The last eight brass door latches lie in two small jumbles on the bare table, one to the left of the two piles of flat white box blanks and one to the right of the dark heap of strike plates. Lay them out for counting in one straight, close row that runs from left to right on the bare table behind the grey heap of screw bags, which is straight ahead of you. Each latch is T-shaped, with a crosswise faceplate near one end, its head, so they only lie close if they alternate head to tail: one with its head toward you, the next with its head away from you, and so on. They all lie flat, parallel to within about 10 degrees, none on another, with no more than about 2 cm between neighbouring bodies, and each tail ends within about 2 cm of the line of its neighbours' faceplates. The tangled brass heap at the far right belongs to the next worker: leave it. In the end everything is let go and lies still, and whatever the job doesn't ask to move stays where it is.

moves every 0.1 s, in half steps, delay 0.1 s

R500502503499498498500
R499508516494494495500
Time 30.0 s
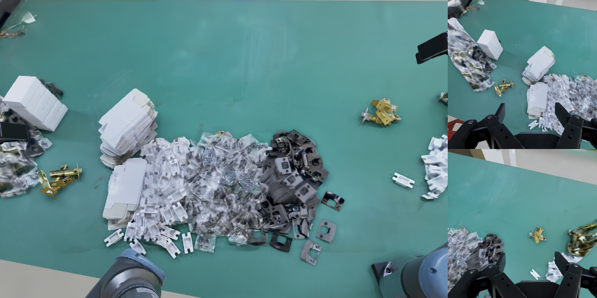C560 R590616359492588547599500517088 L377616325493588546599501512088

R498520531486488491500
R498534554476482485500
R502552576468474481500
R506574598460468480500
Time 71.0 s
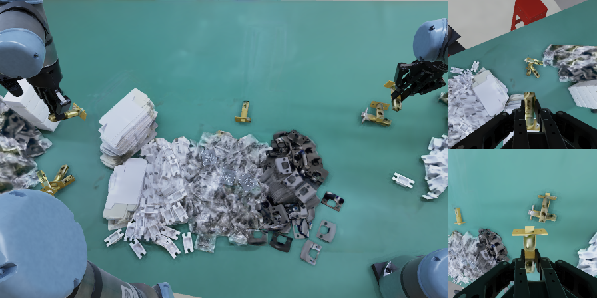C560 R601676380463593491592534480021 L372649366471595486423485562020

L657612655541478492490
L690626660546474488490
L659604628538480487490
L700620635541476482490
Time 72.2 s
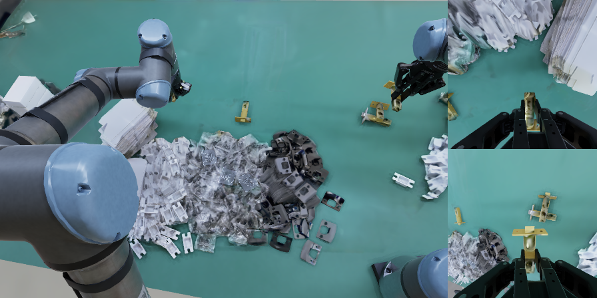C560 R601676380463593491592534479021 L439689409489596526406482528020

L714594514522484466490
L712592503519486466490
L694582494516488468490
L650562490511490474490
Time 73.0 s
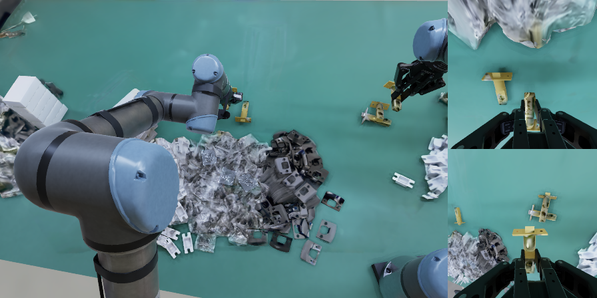C560 R601676380463593491592534479021 L478707411507592538401501517020

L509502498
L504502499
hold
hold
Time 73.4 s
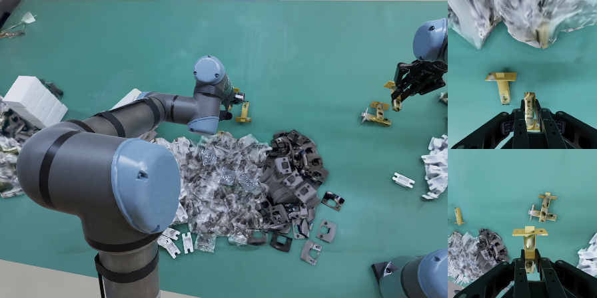C560 R601676380463593491592534480021 L480707411508592539401502517020

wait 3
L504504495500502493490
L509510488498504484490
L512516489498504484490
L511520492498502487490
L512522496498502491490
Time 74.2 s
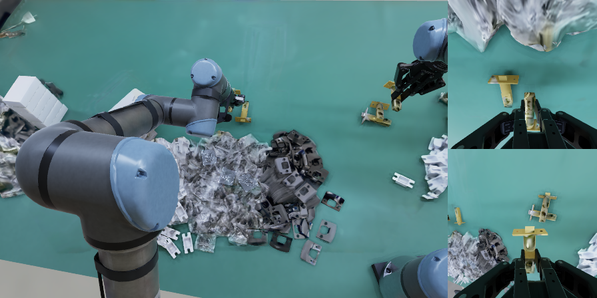C560 R601676380463593491592534480021 L481709409514592538402507518020

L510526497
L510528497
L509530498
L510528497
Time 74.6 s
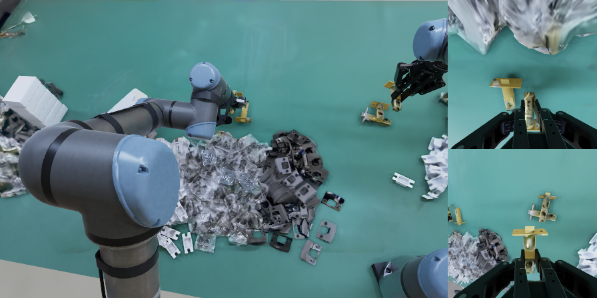C560 R601676380463593491592534480021 L482712409516591537402509518020

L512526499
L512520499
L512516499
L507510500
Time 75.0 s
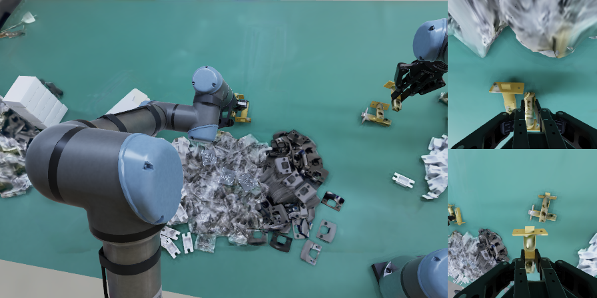C560 R601676380463593491592534480021 L484715408516591537402510519020

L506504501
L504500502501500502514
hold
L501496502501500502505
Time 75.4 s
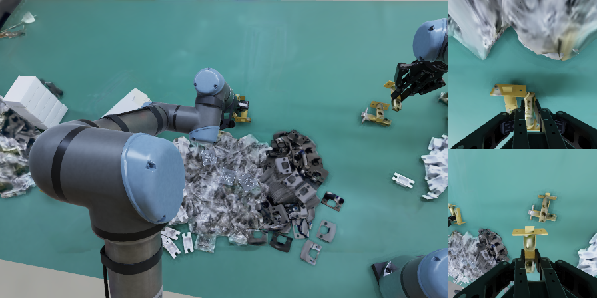C560 R601676380463593491592534480021 L484716408516592537402509519020

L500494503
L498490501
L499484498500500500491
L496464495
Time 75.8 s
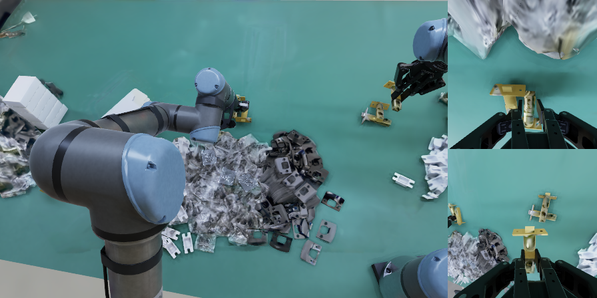C560 R601676380463593491592534480021 L484716408515592537402509519025

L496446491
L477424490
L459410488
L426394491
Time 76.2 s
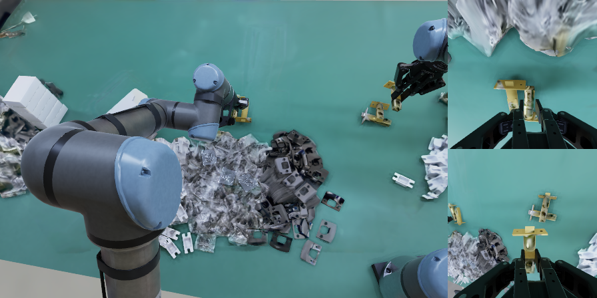C560 R601676380463593491592534480021 L484710408515591537402509519025

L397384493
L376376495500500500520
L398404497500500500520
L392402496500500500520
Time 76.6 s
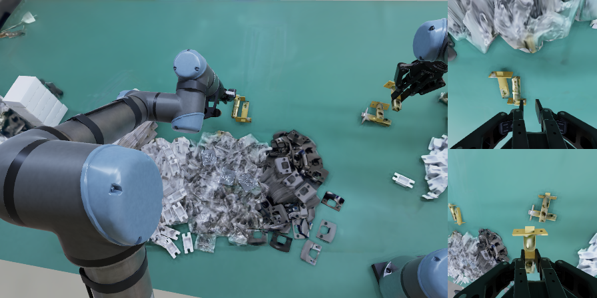C560 R601676380463593491592534480021 L471695407515591537402509519025

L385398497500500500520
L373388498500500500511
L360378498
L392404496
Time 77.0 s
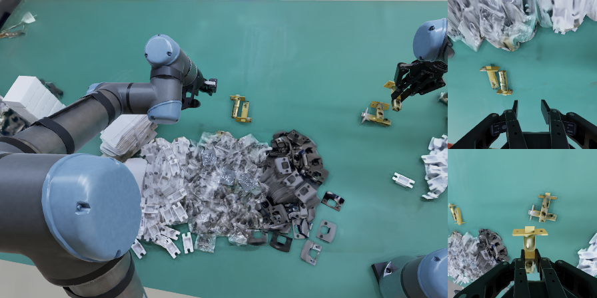C560 R601676380463593491592534480021 L459685407515591537402509519045

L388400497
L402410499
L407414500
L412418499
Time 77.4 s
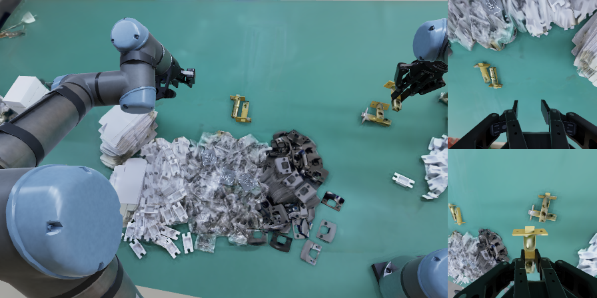C560 R601676380463593491592534480021 L446673407515592537402509519045

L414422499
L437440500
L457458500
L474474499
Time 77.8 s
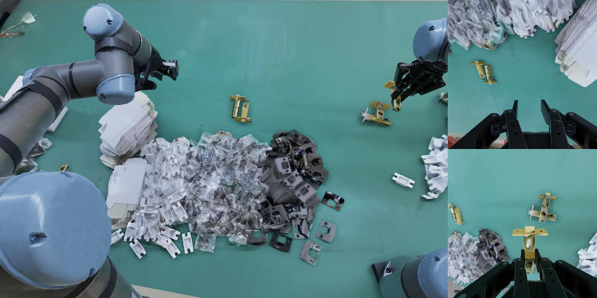C560 R601676380463593491592534480021 L436664407515592537402509519045

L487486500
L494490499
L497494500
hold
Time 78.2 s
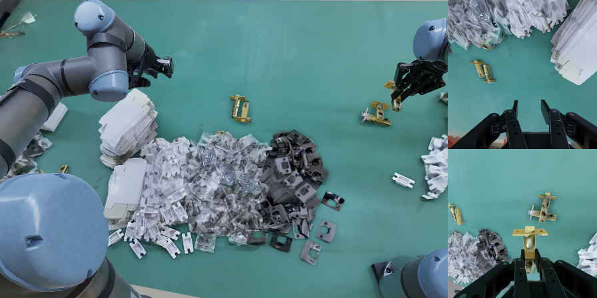C560 R601676380463593491592534480021 L434662407515591537402509519045

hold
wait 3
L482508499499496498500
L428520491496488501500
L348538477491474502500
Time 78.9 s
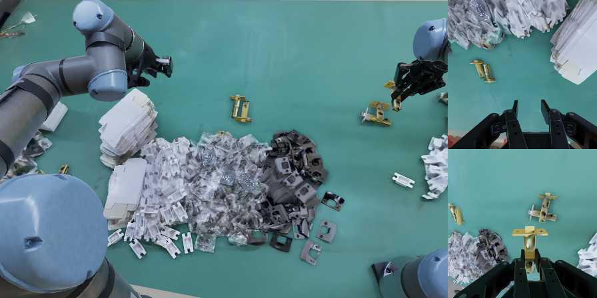C560 R601676380463593491592534480021 L432662407515591537402509518045

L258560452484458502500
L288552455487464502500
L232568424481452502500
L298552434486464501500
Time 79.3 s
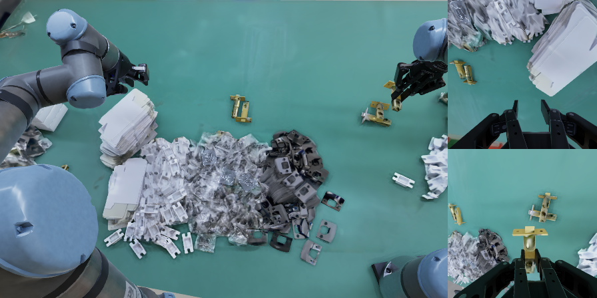C560 R601676380463593491592534480021 L407668403509593534400509503045

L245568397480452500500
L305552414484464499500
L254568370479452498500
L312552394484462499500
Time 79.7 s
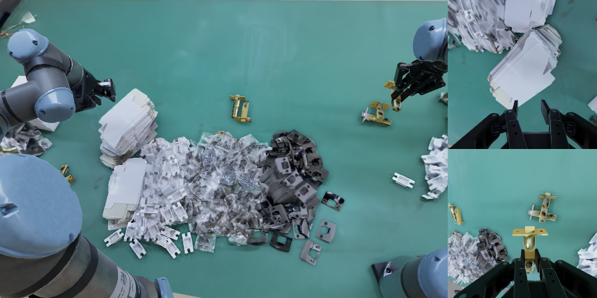C560 R601676380463593491592534480021 L380675392503596529402508484045

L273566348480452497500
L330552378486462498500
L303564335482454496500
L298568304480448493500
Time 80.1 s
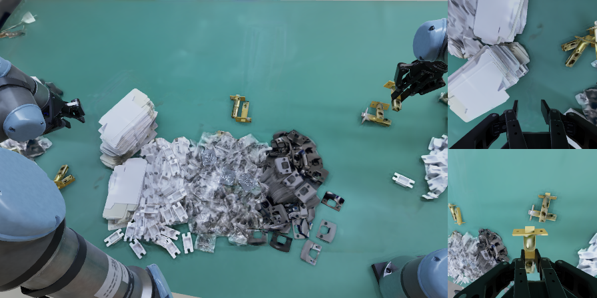C560 R601676380463593491592534480021 L355682377499597522406507466045

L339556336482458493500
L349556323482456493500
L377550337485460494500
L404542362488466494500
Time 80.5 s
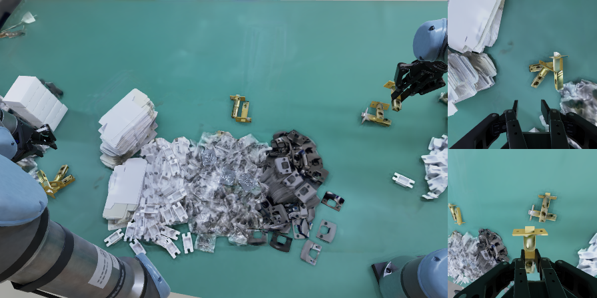C560 R601676380463593491592534480021 L337688358498599516413506450045

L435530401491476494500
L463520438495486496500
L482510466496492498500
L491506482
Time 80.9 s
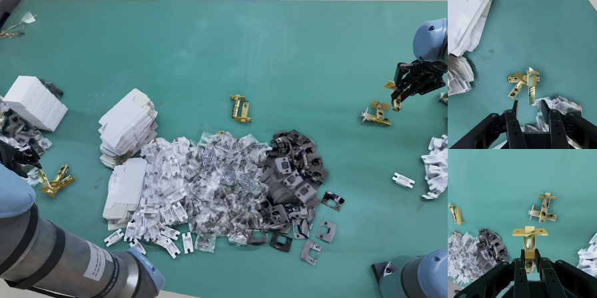C560 R601676380463593491592534480021 L327692345499599512420506440045

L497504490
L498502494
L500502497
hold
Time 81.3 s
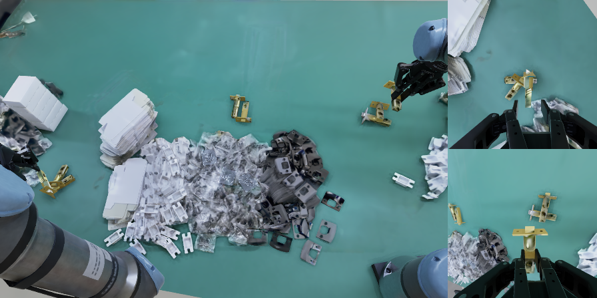C560 R601676380463593491592534480021 L326692343499599511420506440045

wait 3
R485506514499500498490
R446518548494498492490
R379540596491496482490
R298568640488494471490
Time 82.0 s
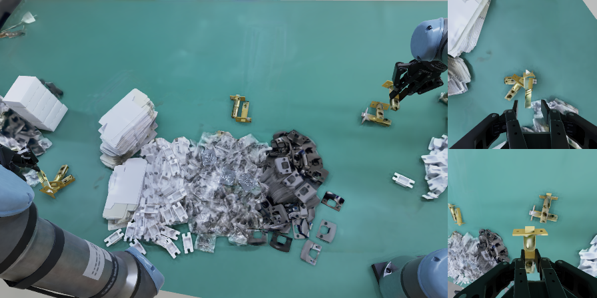C560 R597677383465593489592532479021 L327692343499599511421506440045

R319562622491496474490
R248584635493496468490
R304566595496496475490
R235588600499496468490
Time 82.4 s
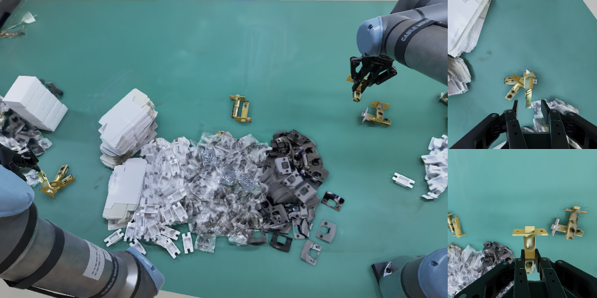C560 R572685399477596485596520480021 L327692343499599511420506440045

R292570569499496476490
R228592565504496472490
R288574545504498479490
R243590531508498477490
